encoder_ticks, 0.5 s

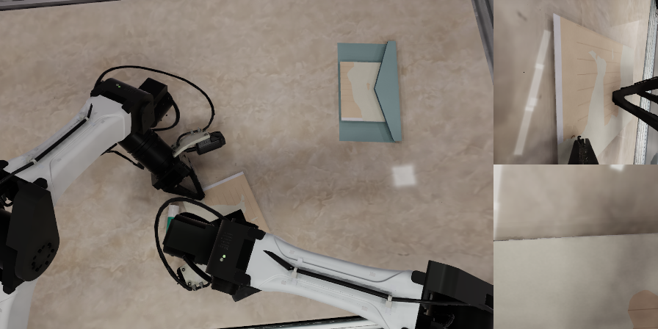R joints 68 134 107 -61 1 -40, 177 22 15, 3 2 -100, 95 31 3, 91. L joints -28 146 112 -78 51 43, 296 90 19, -58 -56 -59, -59 -21 78, 0. Camera 156 -6 752, 25 0 -97, -9 -100 -2
2818,3570,3269,1351,2060,1588,91,1726,3707,3325,1158,2627,2532,0

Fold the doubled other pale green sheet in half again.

2807,3576,3276,1365,2077,1574,90,1723,3724,3302,1201,2589,2521,0
